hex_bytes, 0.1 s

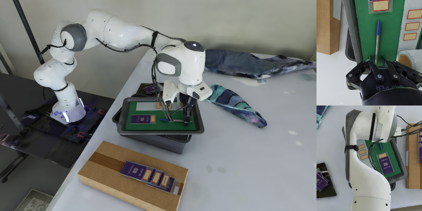R 126 578 598, 1 100 0, 9 -1 100, 35. Camera 714, 0 64 77, 100 0 0

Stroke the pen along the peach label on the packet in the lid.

8047FA7FB800800800FEF
